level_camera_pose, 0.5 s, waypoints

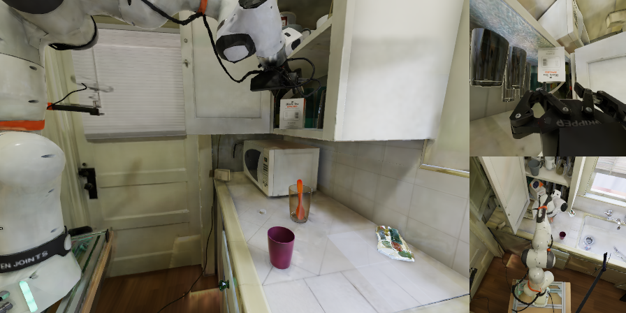R 192 -123 698, 43 44 78, -87 -1 49, 72. Camera 384, 0 18 98, 100 1 0
R548469425543544578413499549072

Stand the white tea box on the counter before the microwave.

R549468428542543580412500547073
